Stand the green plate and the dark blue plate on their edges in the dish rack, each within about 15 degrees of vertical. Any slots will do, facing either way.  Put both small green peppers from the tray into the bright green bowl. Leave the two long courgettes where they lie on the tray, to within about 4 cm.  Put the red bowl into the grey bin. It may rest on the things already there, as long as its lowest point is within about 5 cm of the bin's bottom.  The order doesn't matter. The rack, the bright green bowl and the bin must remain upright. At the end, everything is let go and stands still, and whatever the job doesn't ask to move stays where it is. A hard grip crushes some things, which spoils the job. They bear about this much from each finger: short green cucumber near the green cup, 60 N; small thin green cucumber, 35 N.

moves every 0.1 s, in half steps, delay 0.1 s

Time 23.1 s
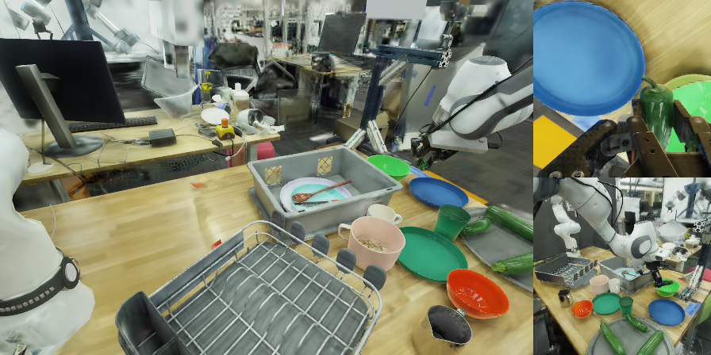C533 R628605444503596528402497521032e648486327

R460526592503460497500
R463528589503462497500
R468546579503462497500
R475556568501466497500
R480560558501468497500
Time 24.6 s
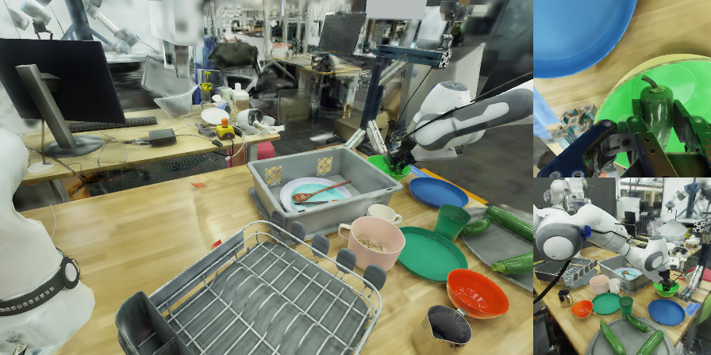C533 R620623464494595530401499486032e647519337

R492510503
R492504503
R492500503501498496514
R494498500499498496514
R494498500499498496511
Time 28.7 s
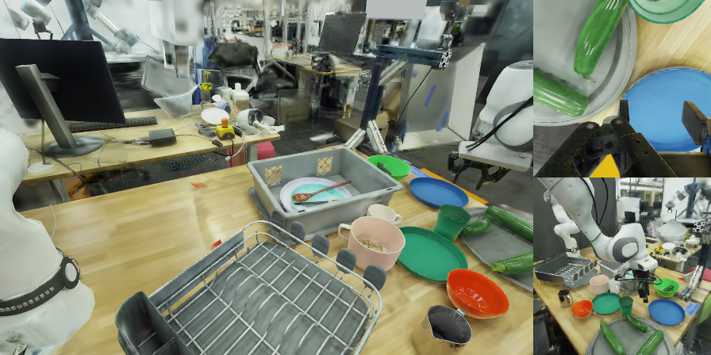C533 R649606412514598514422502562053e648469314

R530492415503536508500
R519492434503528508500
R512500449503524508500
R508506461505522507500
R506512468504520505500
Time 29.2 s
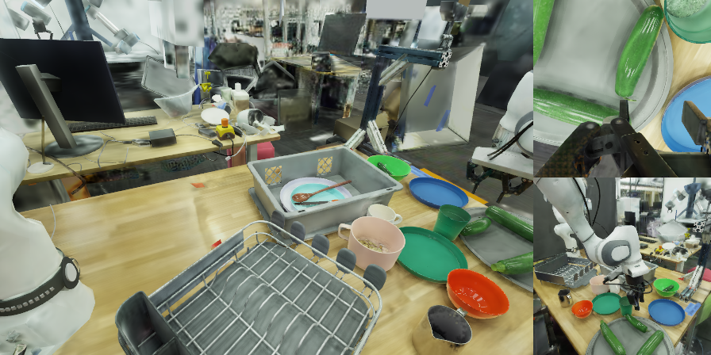C533 R655607402515598510432503573053e648465311

R503512473504518505500
R502510480504516505500
R499510485506514506500
R500512487506514506500
R500514487505514507500
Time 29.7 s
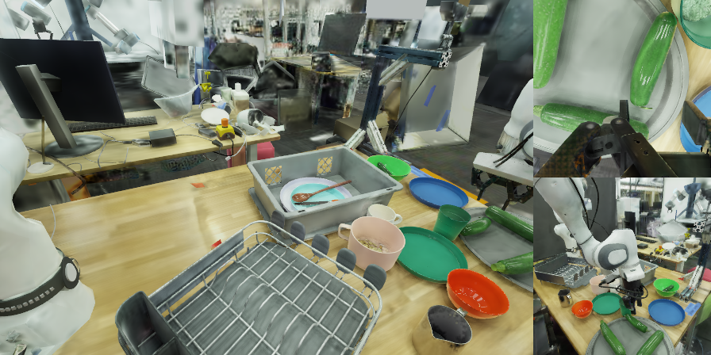C533 R657610397516598509439503579053e647465310

R502516489504514505500
R500512494504512505500
R497508497506508504500
R494504500506506504500
R494502502506506504500
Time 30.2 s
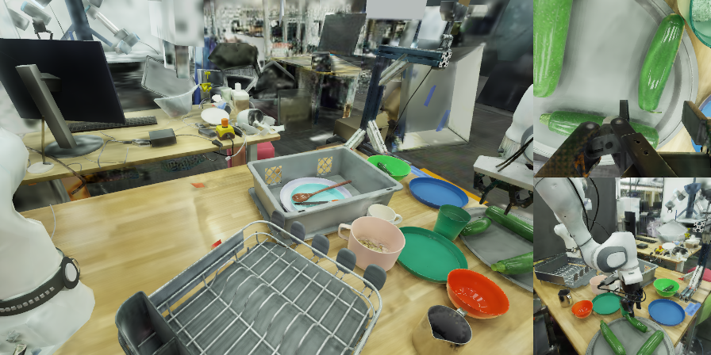C533 R658612396516598507442504581053e647465311

R494500502506504504500
R494500502506504504500
R496500499504504505500
hold
hold
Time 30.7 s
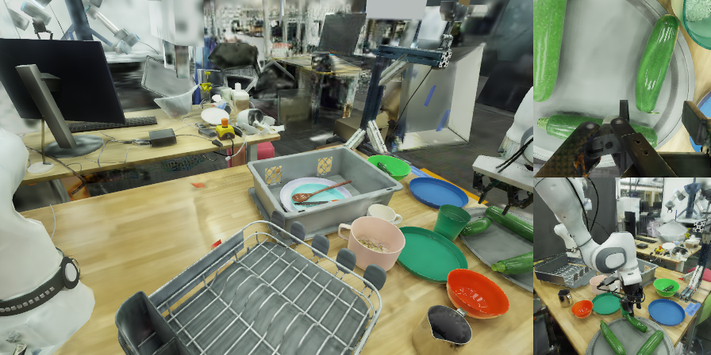C533 R657612396515598509444501583053e647465311

hold
hold
hold
hold
R496528501500502500500
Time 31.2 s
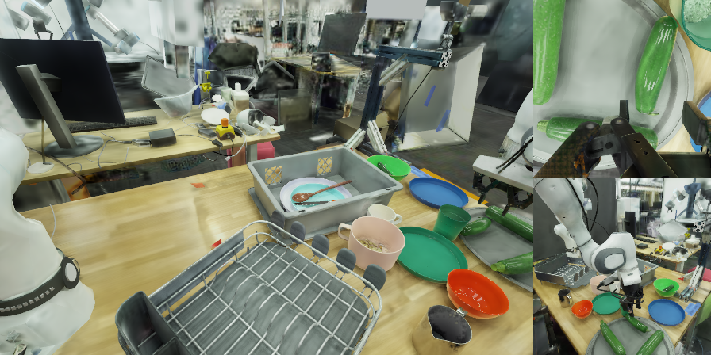C533 R657612396514599509444500583053e647466312

R493558505500508500500
R491566505500510500500
R493580509500512500500
R495584515501514497500
R498578520501512497500
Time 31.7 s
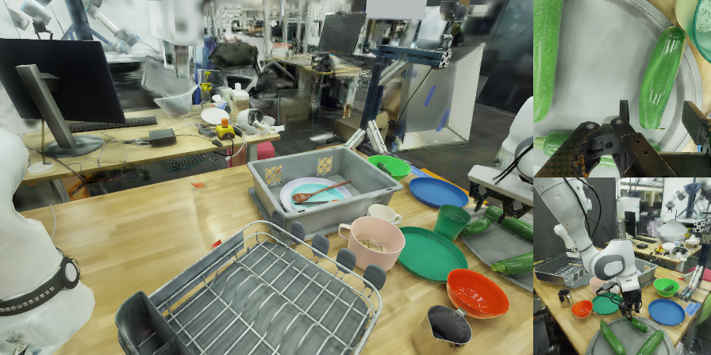C533 R656620395514599508446500584053e645469315

R501572521501508497500
R501560521502506499500
R503552520502506499500
R502536518502506499500
R502524516502506499500
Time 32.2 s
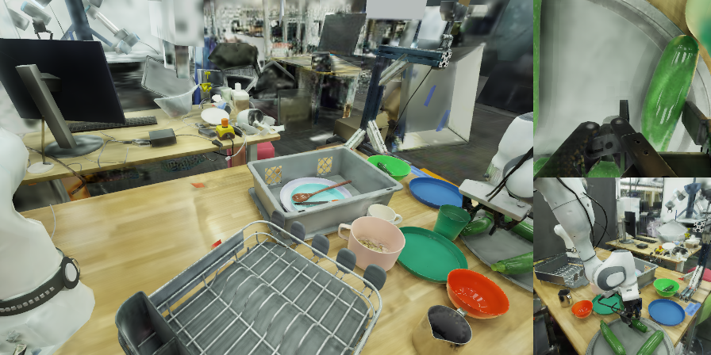C533 R656631395515599508448501585053e644477321

R499514515
R498510513
R498508513
R498508511
R497510510500504500460
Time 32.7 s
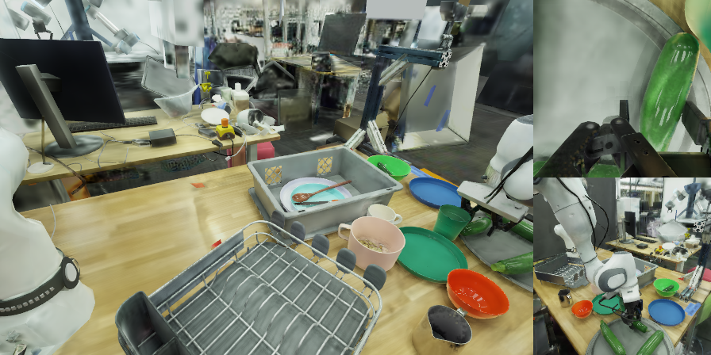C533 R656631397515599509449500586053e643478322

R498508505500502500460
R499506503497502499460
R498502501497500499460
R499502498497500499464
R499502496497500499464
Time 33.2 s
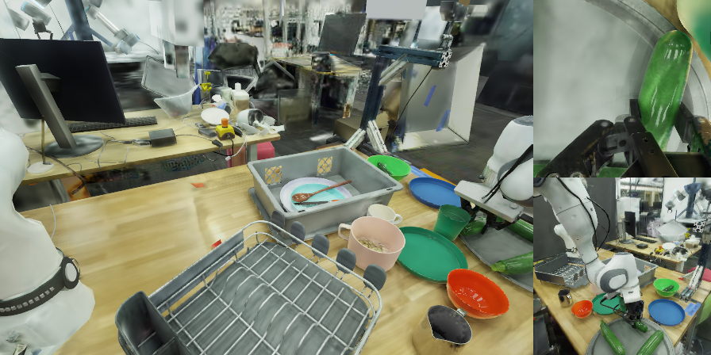C533 R656632398515598509450499587035e643479323

R499502496497500499464
R499502496
R499502496
R501502496
R501502496
R501490496
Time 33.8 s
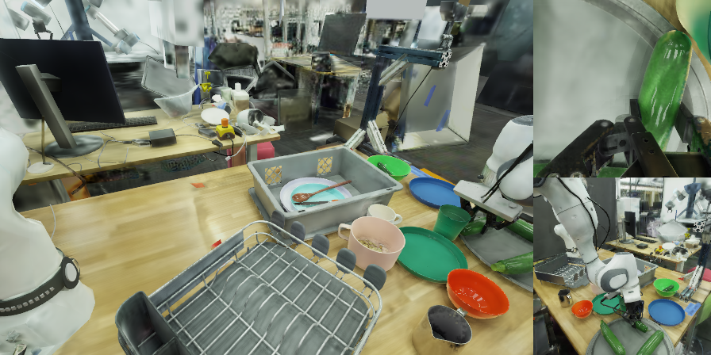C533 R656632398515598509450500587035e643479323

R502478495
R513454495
R523428494
R536396494
R548372492
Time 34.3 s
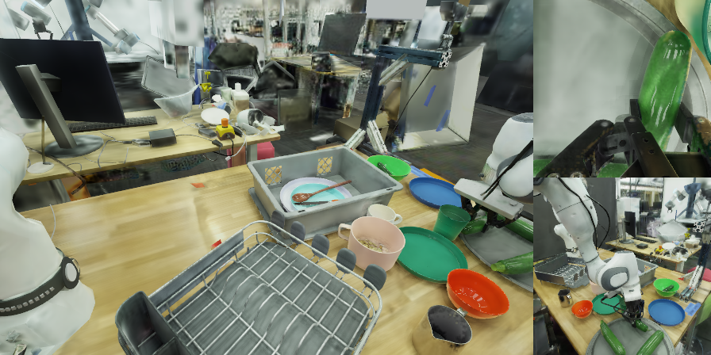C533 R657629399516598508451501587035e644477321

R543392485
R531420479
R515452476499494504490
R507474476499494504490
R503482480499494503490
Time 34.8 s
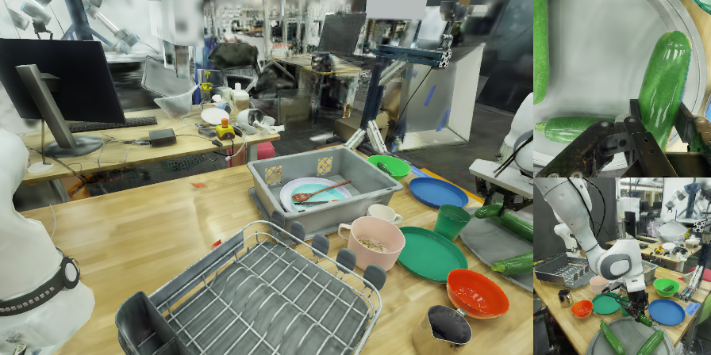C533 R662617399517598508452501588035e646470316

R503482484499494504490
R502480489
R502480493
R501486496
R497494499
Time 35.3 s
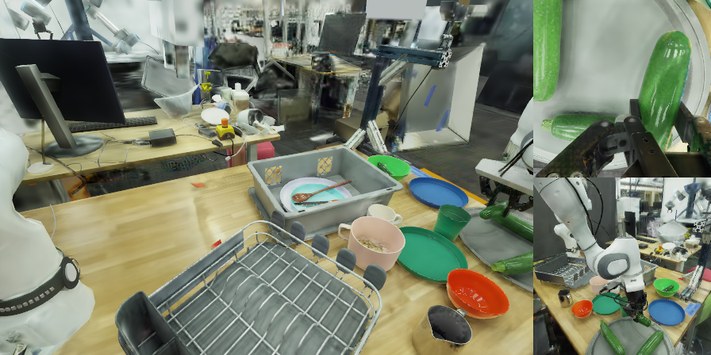C533 R663615397515599508450501586035e648468314

R496502499
R496506501
R499506503
R500506506
R500506506
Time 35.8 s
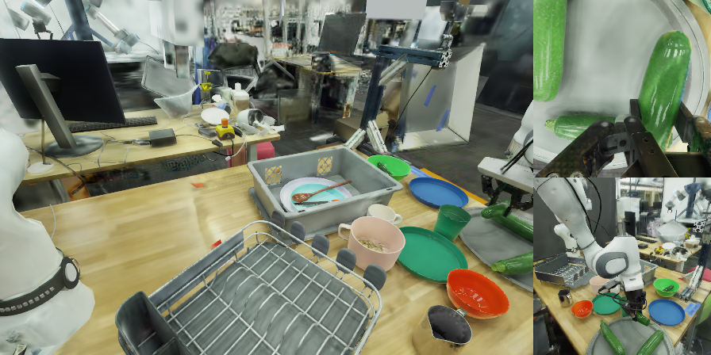C533 R662614396514599508450500586035e648467313

R500506506
R500506506
R500506506
R500506506
R500504506
R501502508
R500502506
R500500506
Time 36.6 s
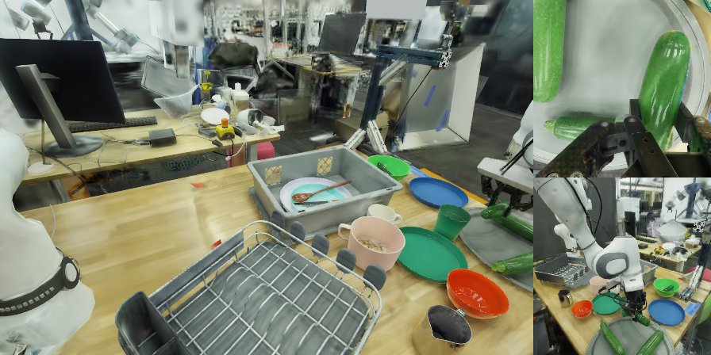C533 R662615396514599508450501586035e648467313

hold
hold
hold
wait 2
R488488521502492499490
R473474545504482499490
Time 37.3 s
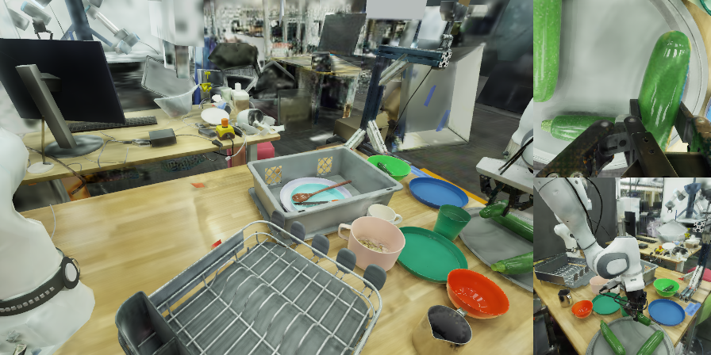C533 R662615397514599508449500586035e648468313

R461462564504476501490
R467470552503480501490
R463476553500480500490
R462482556500478500490
R457482566500474500490
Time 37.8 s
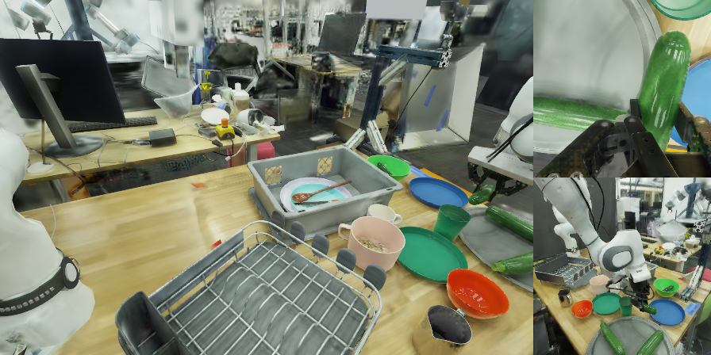C533 R656609408513598515439496579035e647468314

R467488552497480499490
R466490554497480499490
R466490561497478499490
R459488571497474499490
R469492556496480499490
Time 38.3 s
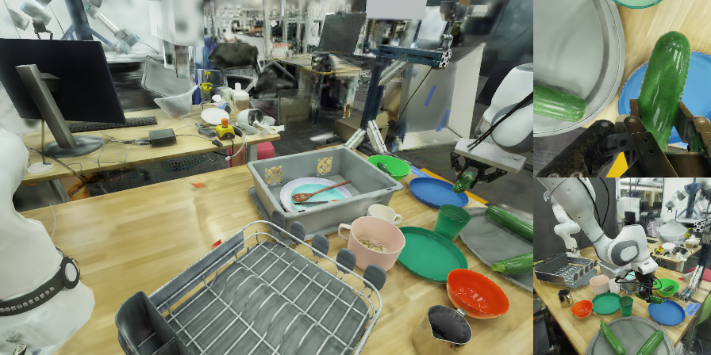C533 R647606421510597521427493568035e646472317

R467492558497480499490
R467492564498478501490
R460490573498474501490
R471494557498480501490
R471496561498480501490
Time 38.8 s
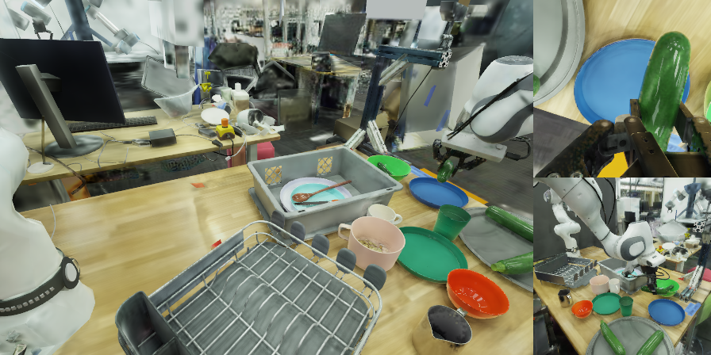C533 R639603433507597525417492556035e645477321

R468498566498478501490
R459496576498474501490
R471496561498480501490
R467500564498480501490
R467502569498478501490
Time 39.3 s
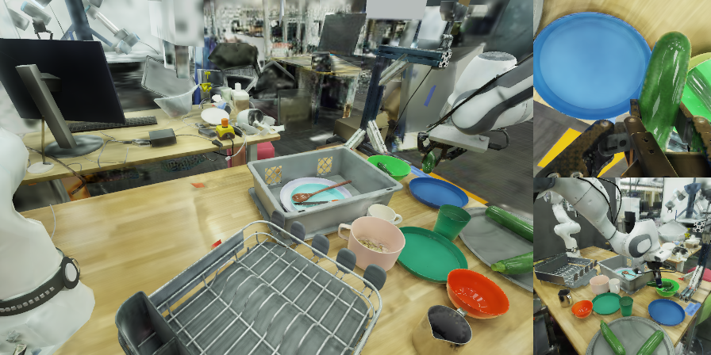C533 R633602444504596528411491545035e645483325

R460502580500476500490
R471504563498482501490
R471512567498480501490
R468518571500478500490
R463522581501474502490
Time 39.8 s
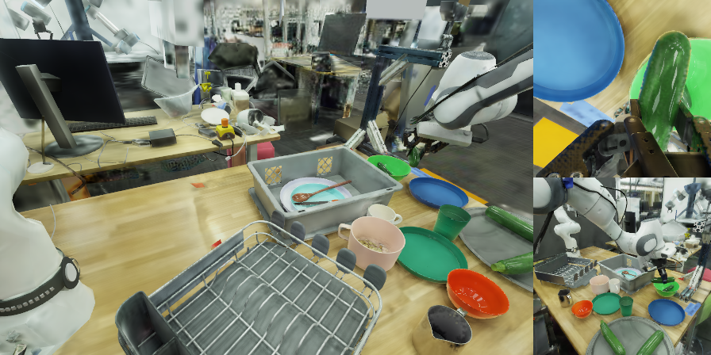C533 R625603455501595530405491531035e644493330

R466540573501474502490
R476552564501476502490
R486556551501480502490
R495552535501488502490
R504544524498494501490
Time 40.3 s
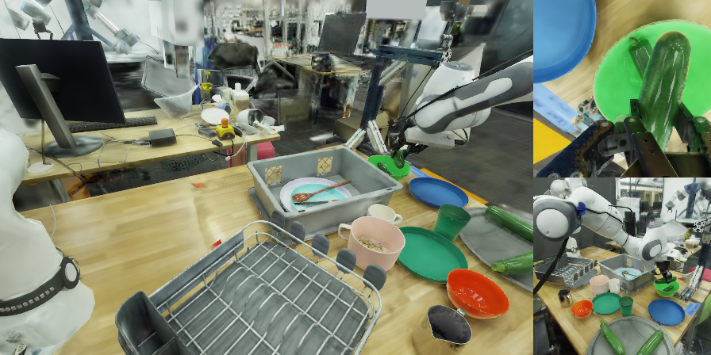C533 R618611465496594533402490516035e643509335

R507532514
R506522511
R505512507
R503510503
R504512501
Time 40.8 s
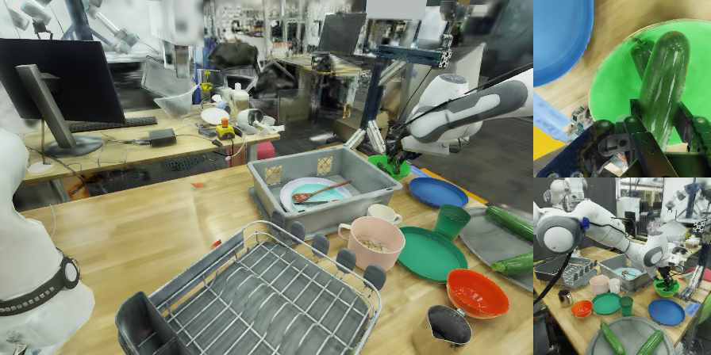C533 R618617468495594533401490514035e643517337

R504514499
R504516499
R504512499
R506506500
R506500500
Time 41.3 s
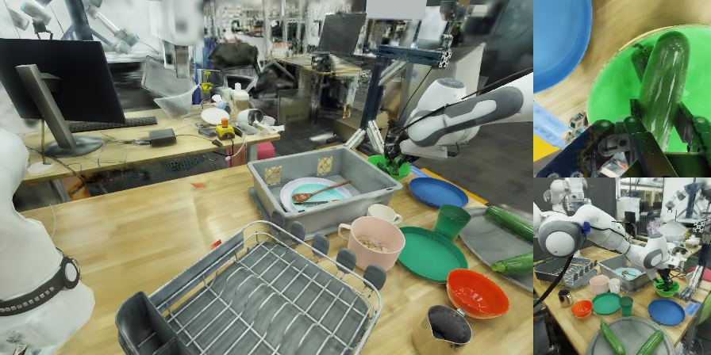C533 R618620468495594533401490514035e642520337

R506496500496500499515
R506494498496500499515
R506496498496500499515
R504496499496500501509
R503500497
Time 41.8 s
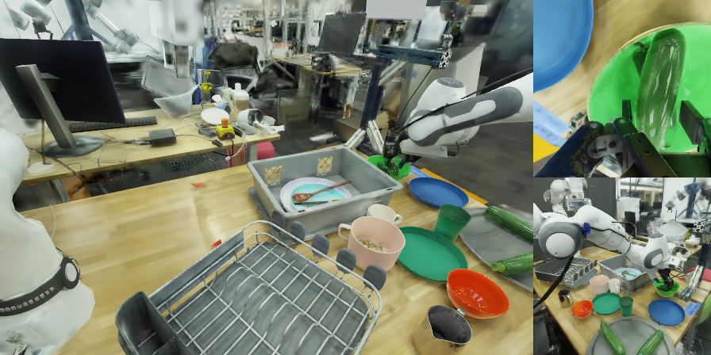C533 R618620468495594533401490514050e642521337

R503502497
R506504498
R504502499
hold
hold
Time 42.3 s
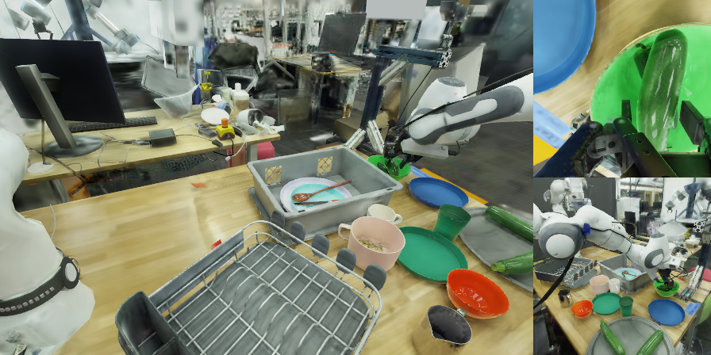C533 R619620468494595531402489514050e643521337

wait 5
R501474496
R502450493
R517432483499500503500
R532424472495498504500
R559438456490496508473
R578454445486494509473
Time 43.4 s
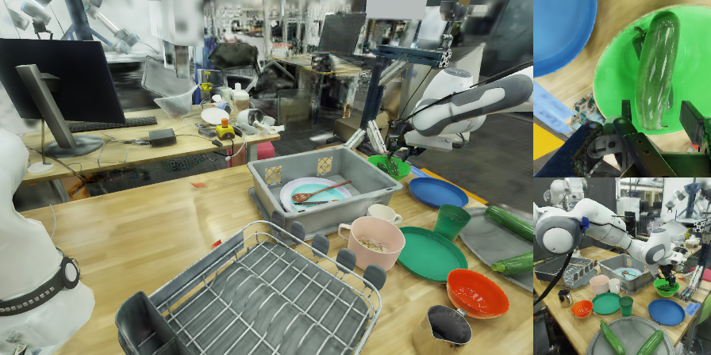C533 R621612469493594533402488513048e645516336

R583470439485494512477
R584480437485494512487
R581482435485494512500
R581484434485494512500
R559484443487494511500
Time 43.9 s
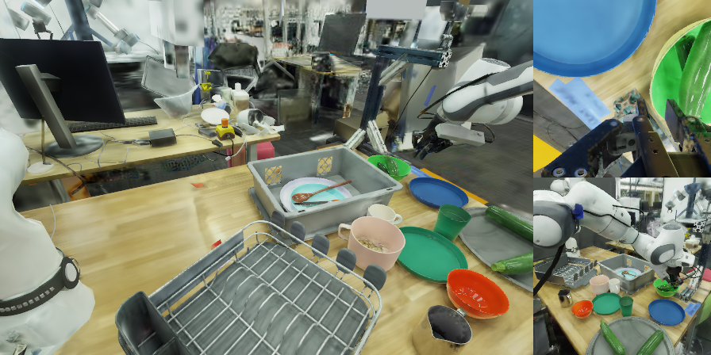C533 R637608463486595526402482511023e657506335

R559484445487494511500
R561486445487494511500
R571486443487494511500
R559488452489496510500
R564488452489496510500
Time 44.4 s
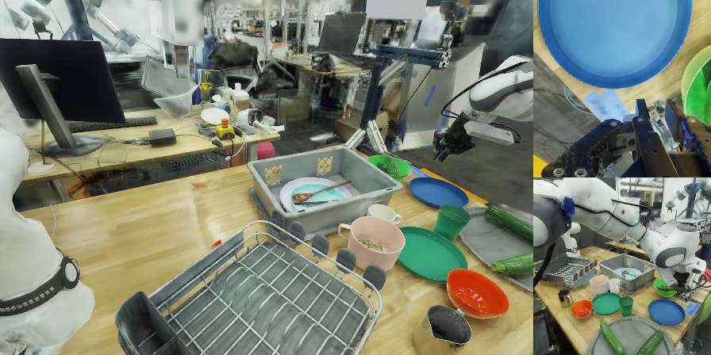C533 R651606457479596519403477508023e666503332

R568490451489496510500
R575492448487496511500
R559492456491498510500
R563494457491498510500
R564498459489496510500
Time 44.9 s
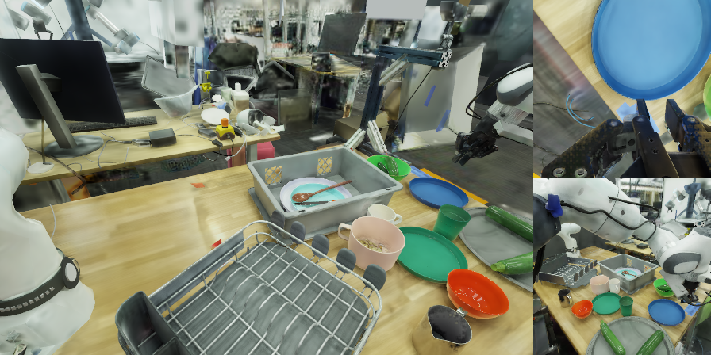C533 R665606450473595513404471507023e675502330

R568500457489496510500
R560500466491496512500
R546512475493498511500
R532524482493498511500
R521532488494500508500
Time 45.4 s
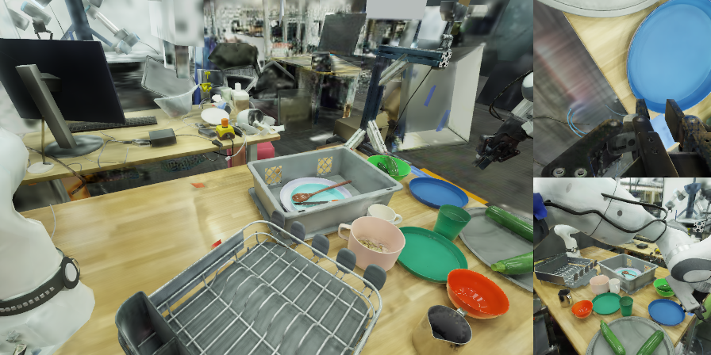C533 R677606443467594507406467506023e681502327

R515532495494500508500
R511528496496500508500
R512522498498502507500
R512520498498502505500
R514518497498502505500
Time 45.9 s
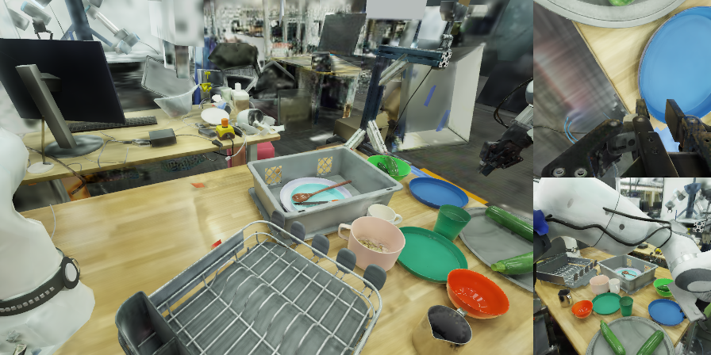C533 R680611441464593504407464505023e682507328

R514516497496502506500
R512514498498502505500
R508512499
R504508501
R502506499
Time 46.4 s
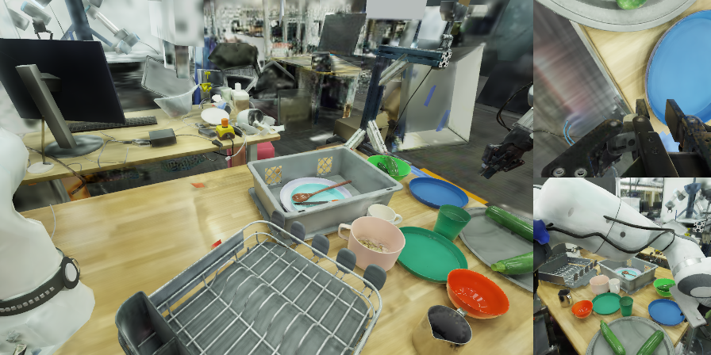C533 R682613441463593502407463505023e683510328

hold
hold
hold
hold
hold
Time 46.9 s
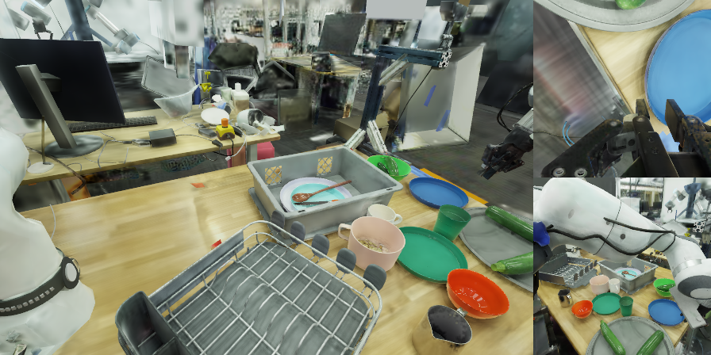C533 R682613441462592502408462506023e683510328

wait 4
R485526501
R471552502
R465564504
R460576508
R465578514
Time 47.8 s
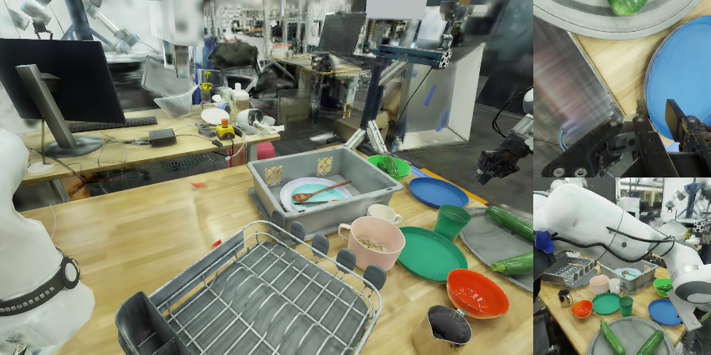C533 R678619439460592500408460506023e683513329

R472572518505502496500
R481564519504502494500
R488550519504502494500
R492542520506502494500
R498528520506502494500
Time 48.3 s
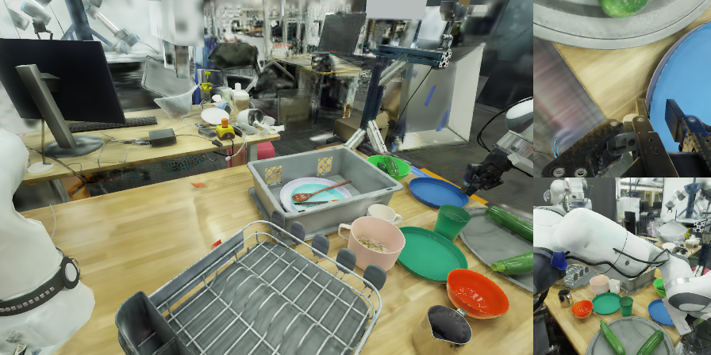C533 R672631439460591499409460506023e680520331

R502518518506502494500
R504510518506502494500
R506506517506502494500
R505506515504502494500
R505506513504502494500
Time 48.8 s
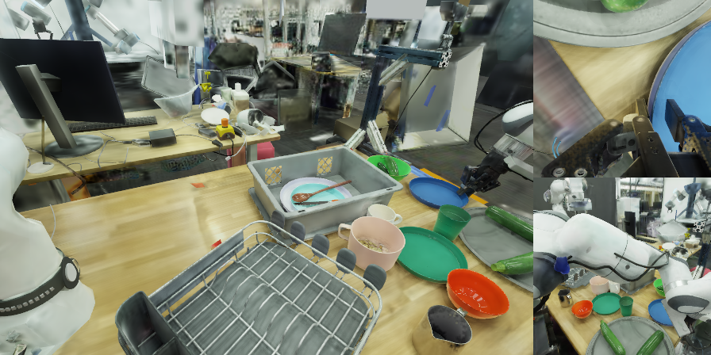C533 R672632440460592500409460506023e679522331

R502506512504502494476
R500506506503502497476
R499504503501502497479
R501502497500502500489
hold
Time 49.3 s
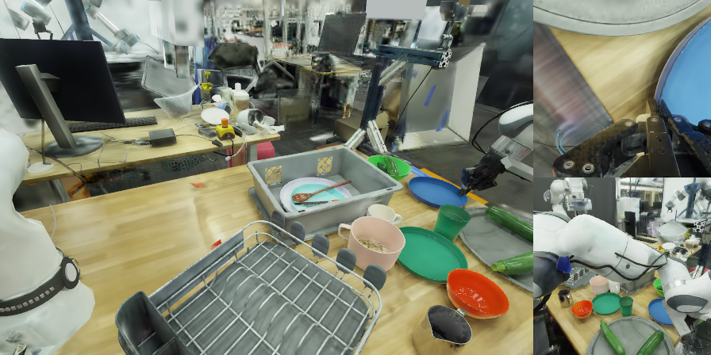C533 R672633442462593502408462505003e678523332

R501498496
R501498496
R501498496
R501498496
R501498496
R499498496
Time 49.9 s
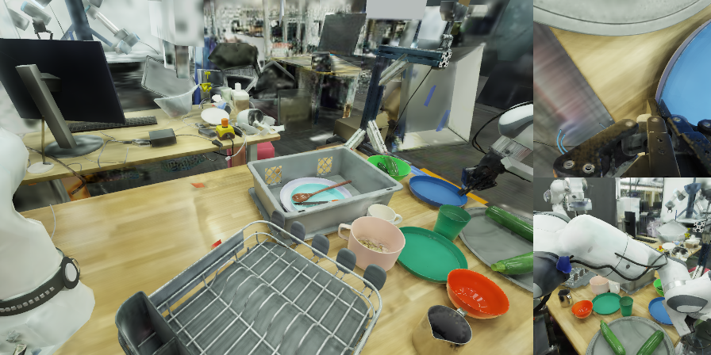C533 R672633442462593503408462506003e678523332

R498488494
R500476494
R499456485
R496436478
R493410462
